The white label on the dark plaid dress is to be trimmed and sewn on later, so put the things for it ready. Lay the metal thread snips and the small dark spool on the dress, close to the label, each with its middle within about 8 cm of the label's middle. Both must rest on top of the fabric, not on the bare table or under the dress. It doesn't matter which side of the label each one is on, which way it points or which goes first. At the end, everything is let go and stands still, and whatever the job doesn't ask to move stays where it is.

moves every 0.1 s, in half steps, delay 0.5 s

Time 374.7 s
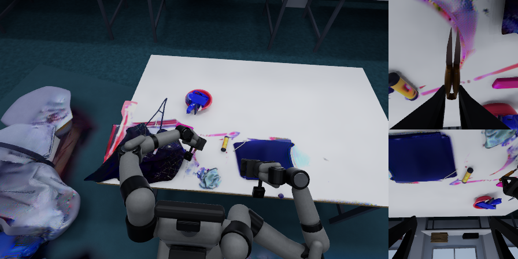C557 R564722349501584555400498506089e598716262 L500783409518592535409502542016e433695346

L356500496502466502490
L368512494502474500490
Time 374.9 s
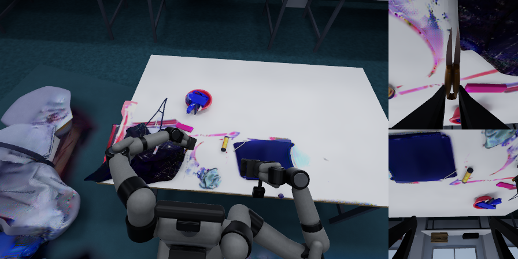C557 R564722349501584555400498506089e598716262 L486782408512592537404501529016e424692342

L384522492500482498490
L412528496500492500490
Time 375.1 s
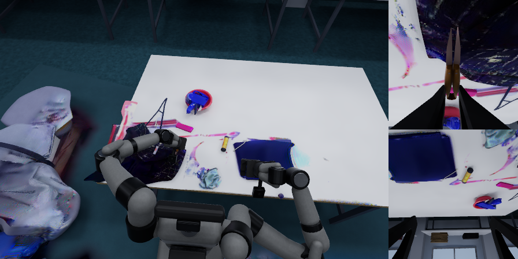C557 R564722349501584555400498506089e598716262 L472782408507592538401501516016e417689337

L432538494
L464532496
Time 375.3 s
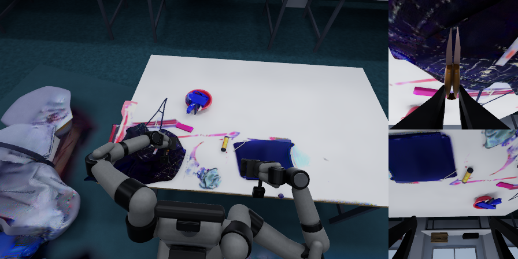C557 R564722349501584555400498506089e598716262 L457782407501592539400499503016e412687332

L478528496
L490520500
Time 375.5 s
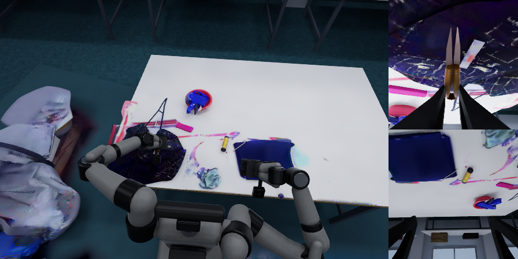C557 R564722349501584555400498506089e598716262 L446783407499592540400501497016e409685329

L496514502
L502506504
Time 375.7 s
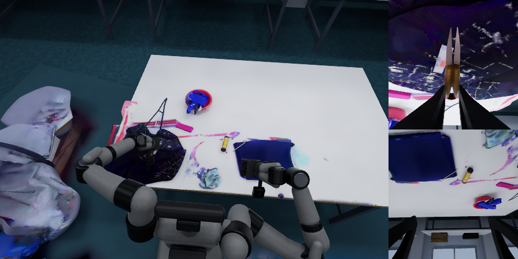C557 R564722349501584555400498506089e598716262 L438786407498592540400500495016e408686327

L504502504
L502500504
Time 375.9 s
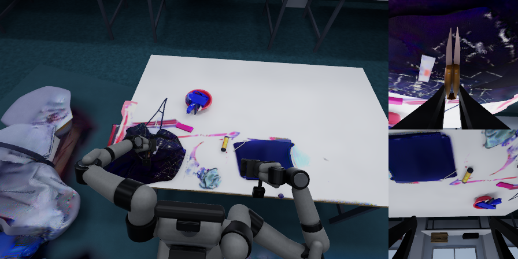C557 R564722349501584555400498506089e598716262 L435789406498592539400500495016e407687327

L502500504
L502500504
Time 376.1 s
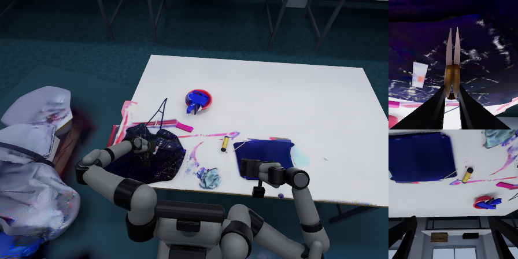C557 R564722349501584555400498506089e598716262 L434791406497592539400499495016e407688327

L502500504
hold
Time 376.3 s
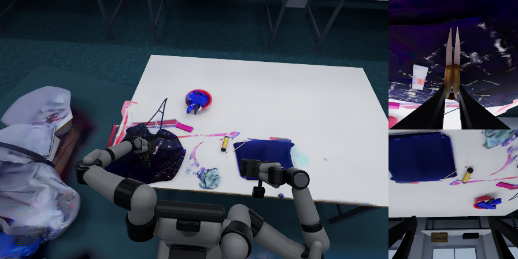C557 R564722349501584555400498506089e598716262 L434791406498592539400500495016e407688327

hold
hold
R516522498 L500500502500500500525
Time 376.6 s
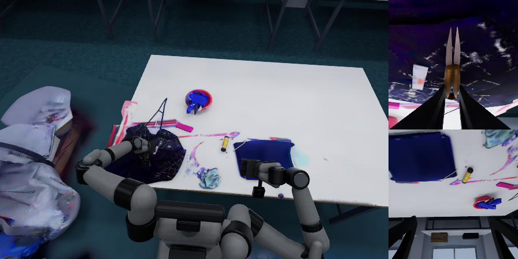C557 R564722349501584555400498506089e598716262 L434791406498592539400500495016e407688327

R532544498496502500500 L500500502500500500525
R552570494494504502500 L500502500500500500519
